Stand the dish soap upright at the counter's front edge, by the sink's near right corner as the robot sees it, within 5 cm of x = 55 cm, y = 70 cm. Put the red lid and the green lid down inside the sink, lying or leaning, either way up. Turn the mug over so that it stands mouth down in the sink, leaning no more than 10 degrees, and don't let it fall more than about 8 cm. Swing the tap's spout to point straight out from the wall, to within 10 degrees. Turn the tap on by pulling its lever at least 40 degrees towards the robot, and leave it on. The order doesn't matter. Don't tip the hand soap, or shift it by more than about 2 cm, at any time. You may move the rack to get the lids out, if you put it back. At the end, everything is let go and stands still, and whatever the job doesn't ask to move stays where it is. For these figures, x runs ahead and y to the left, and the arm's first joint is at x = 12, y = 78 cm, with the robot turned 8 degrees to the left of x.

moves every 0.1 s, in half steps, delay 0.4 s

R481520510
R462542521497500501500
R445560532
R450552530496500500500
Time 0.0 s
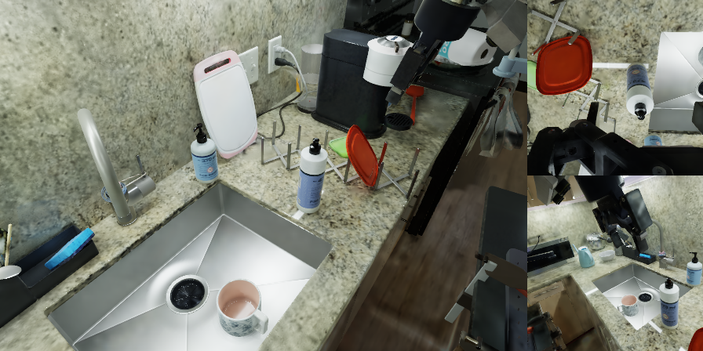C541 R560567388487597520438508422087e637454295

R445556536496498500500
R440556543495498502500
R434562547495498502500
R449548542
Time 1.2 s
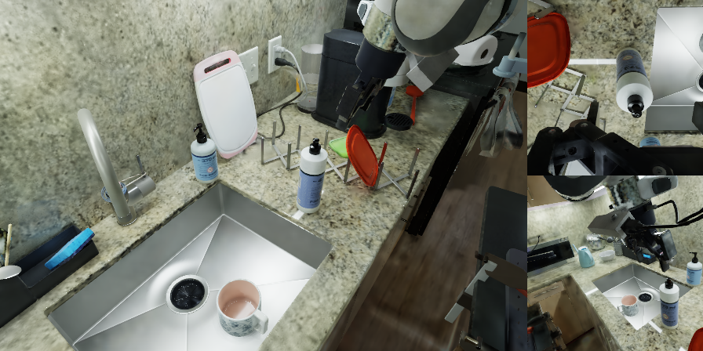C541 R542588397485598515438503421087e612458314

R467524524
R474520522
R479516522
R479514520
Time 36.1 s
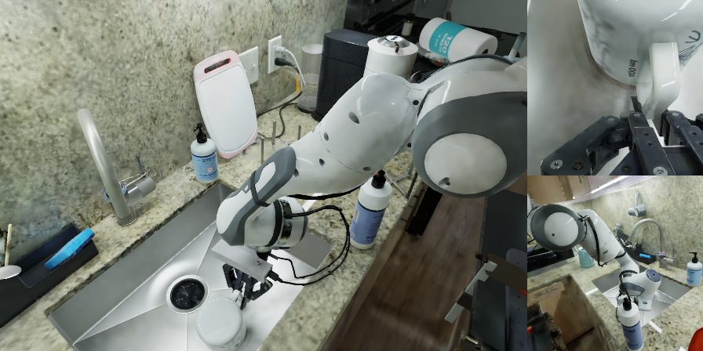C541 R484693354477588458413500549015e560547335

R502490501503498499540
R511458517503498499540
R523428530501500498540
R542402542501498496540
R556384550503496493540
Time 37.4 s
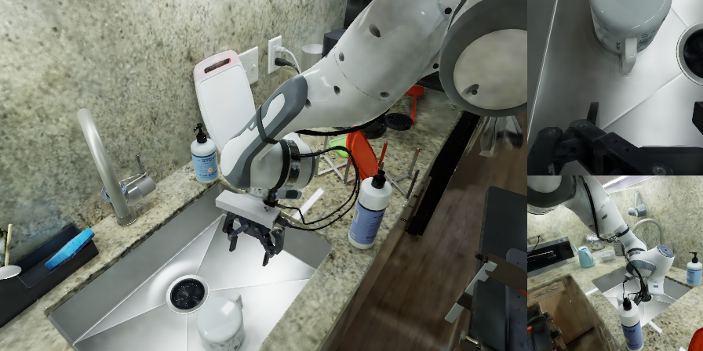C541 R491665370483590461411503546087e562521338

R578368548517494472500
R575372549517494474500
R576382553516496476500
R574392557513496477500
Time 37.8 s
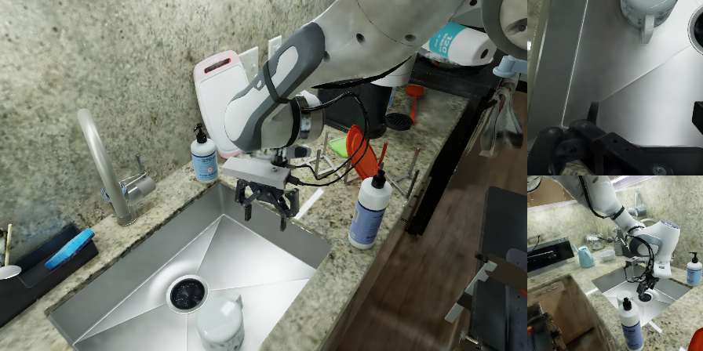C541 R501645379497594466410512541087e564506334

R570414557512496481500
R566434556511496483500
R556452550510496487500
R551464550507496488500
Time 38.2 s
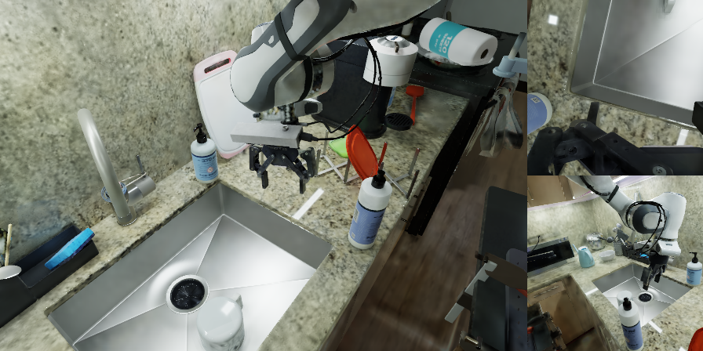C541 R512626388511596473410521538087e568495330

R550470554507496488500
R548472559506496490500
R547478568506494491500e510504523
R549484573505494493500e512510530
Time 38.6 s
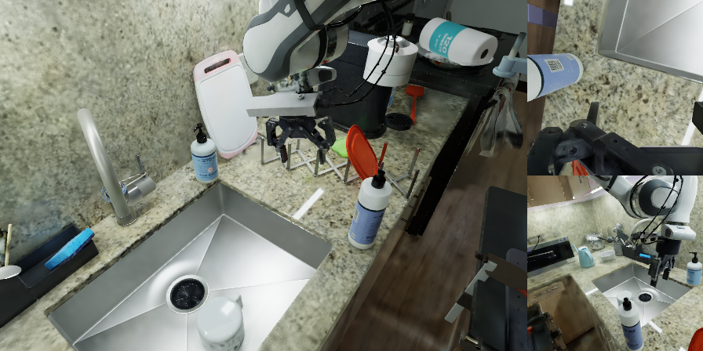C541 R523615398520595477411527538087e571490329

R549488577502494494500
R528494556501494498500
R527500558501494496500
R527506562502492494500
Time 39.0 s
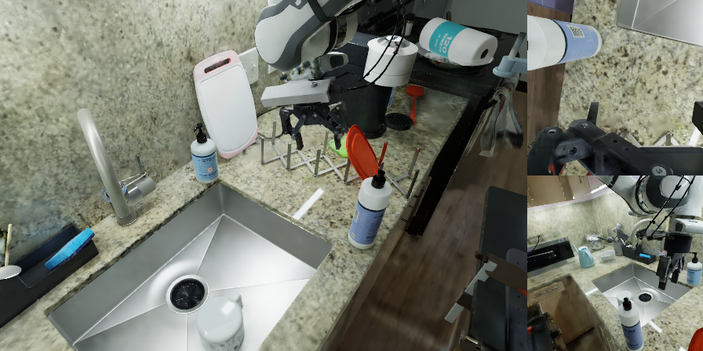C541 R533612406526594480413532538087e573489331

R536510572503492493500
R526512564504492495500
R531514568504492495500
R534512573502492494500
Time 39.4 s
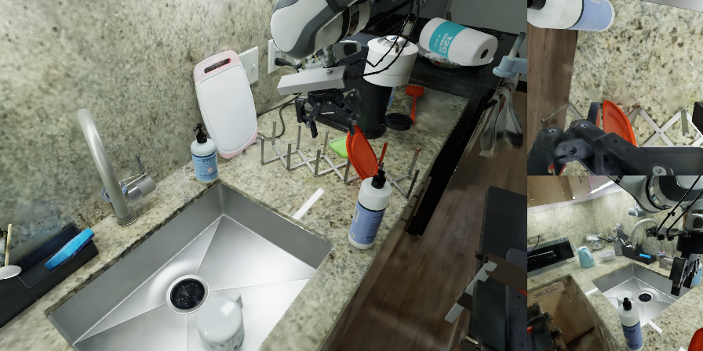C541 R542609415529594480414534539087e575490335

R537510577502490494500
R527510569502492494500
R523510563502492494500
R515510555502492494500
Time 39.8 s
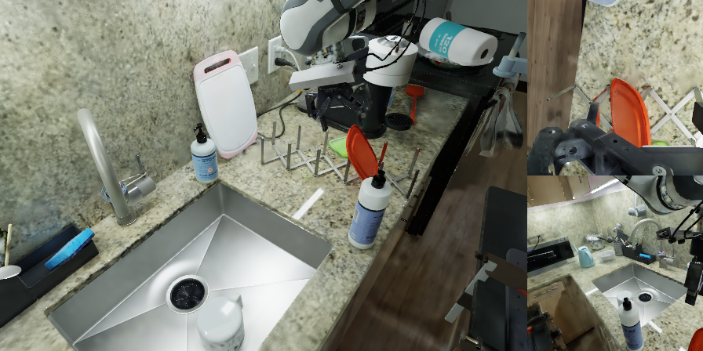C541 R549610423531593481415536538087e576492339

R510510551504492495500
R508510546503492497500
R504508540503492497500
R501508535501492498500
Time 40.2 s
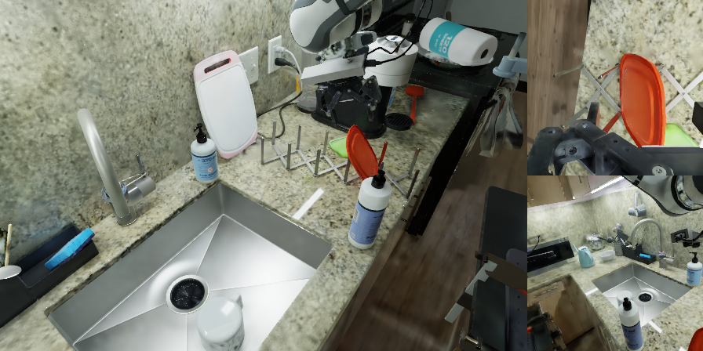C541 R557610431534592481416539538087e577496343

R498508533501492498500
R498508532501492498500
R497508531503492497500
R497508531503492497500
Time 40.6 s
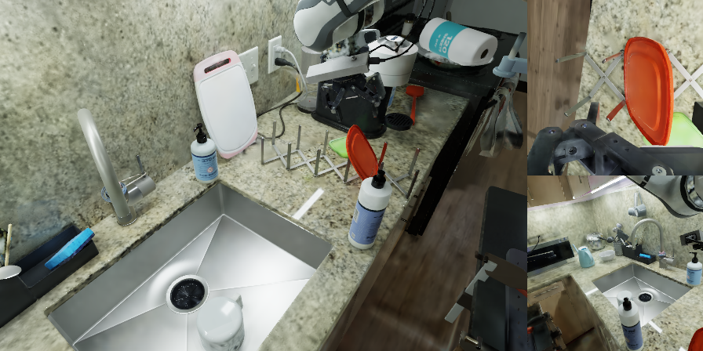C541 R560610435536592482416540538087e578498346

R492508525503492499500
R489508522503492499500
R486508518503492499500
R485508516500492500500
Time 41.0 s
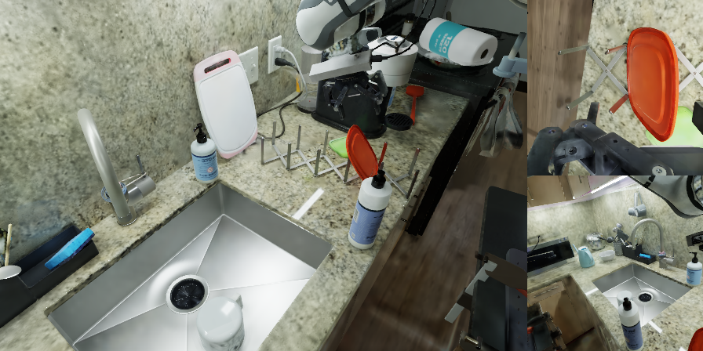C541 R562610438536591482417541538087e578500347

R485508516500492500500
R485508516502492501500
R487508512502494501500
R490506509
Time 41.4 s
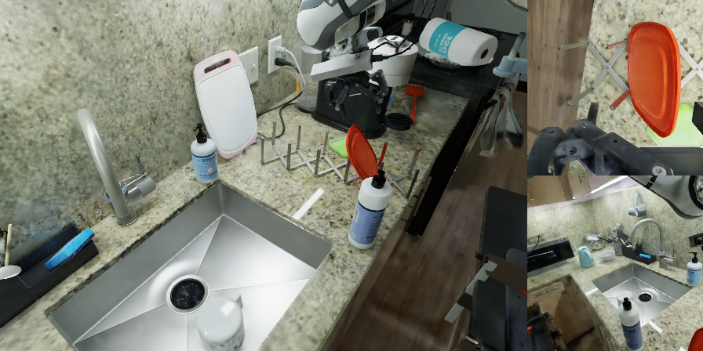C541 R563610439537591482417541538087e578500348

R493504506
R497500503
hold
hold
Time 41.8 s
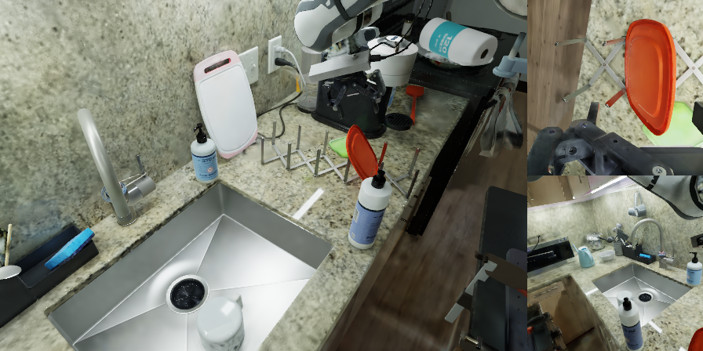C541 R562611440537591483416541535087e578502348

R497498497
R498500495
R498500495
R500500496
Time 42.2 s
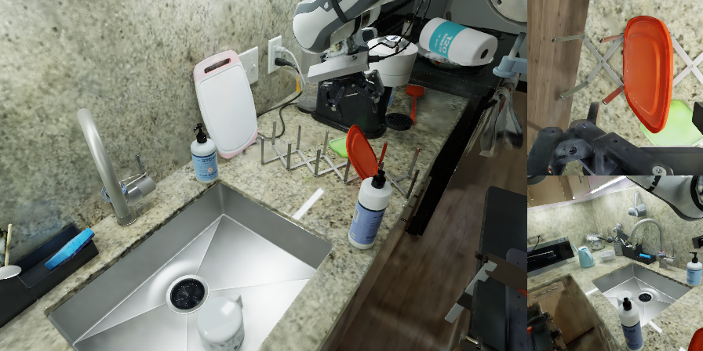C541 R562611441538591484416541535087e577503349

hold
hold
hold
hold
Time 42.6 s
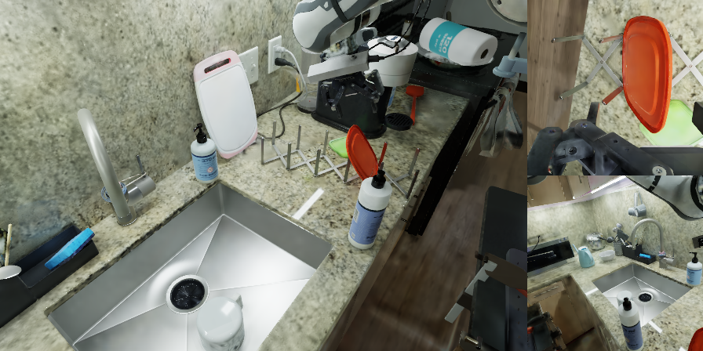C541 R561611441538591484416541535087e577503349

hold
hold
hold
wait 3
R501518496500494500500
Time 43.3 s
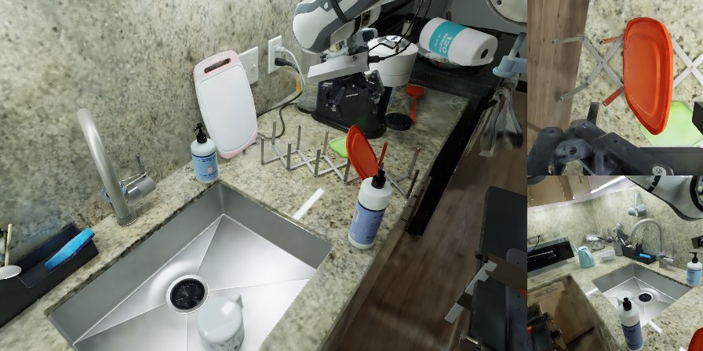C541 R561611441538591484416541535087e577503348

R506536491500490500500
R509548488500488500500
R506540490500492500500
R507536492
R508532497
R507530498
R506530500
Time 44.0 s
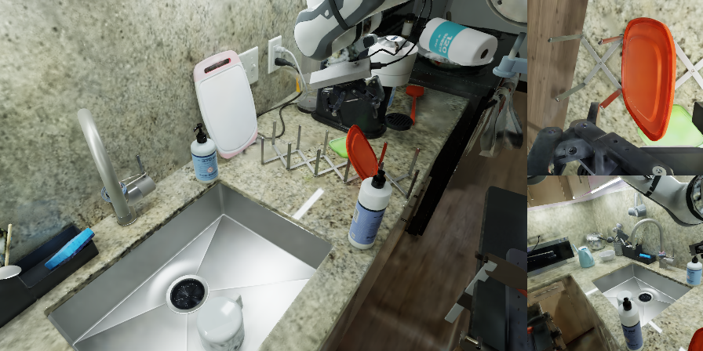C541 R562615440538591485414540532087e577503348

R506530500
R504530501
R504530501
R503530503
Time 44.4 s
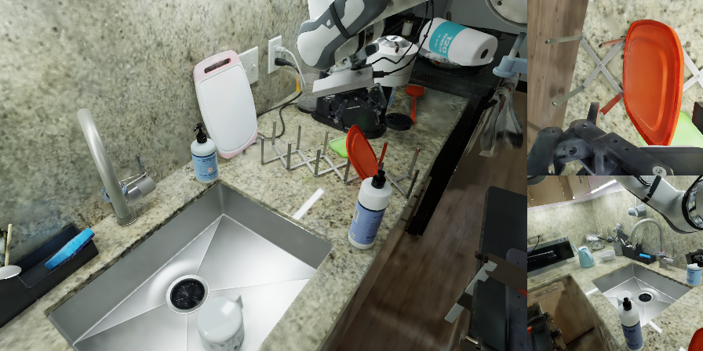C541 R564619439538591486414540531087e576503347

R500526504
R498520506
R497518507
R495514507
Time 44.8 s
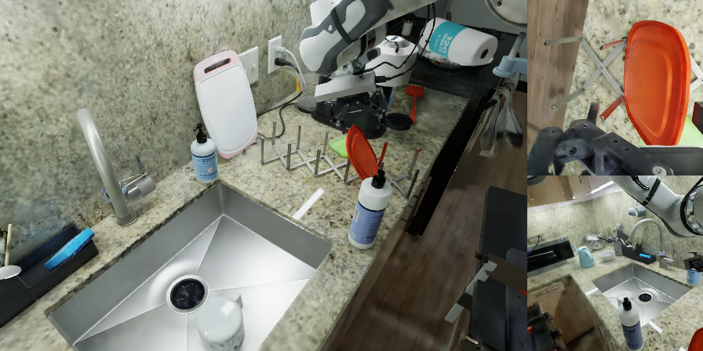C541 R565621438538591486414540531087e576503347

R495514507
R495514507
R497514507
R497510507
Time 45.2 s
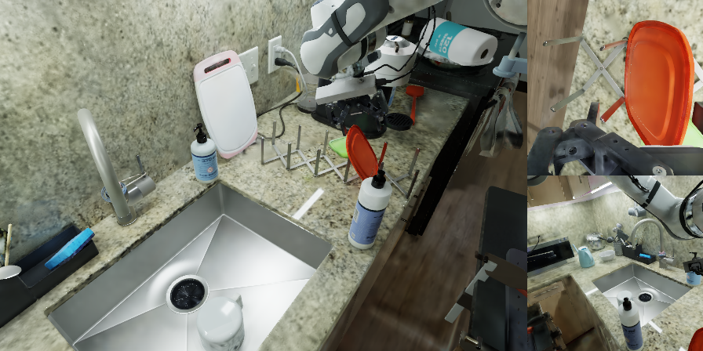C541 R566622437538591486414541531087e576503347

R498506510
R498502510
R498498506
hold
hold
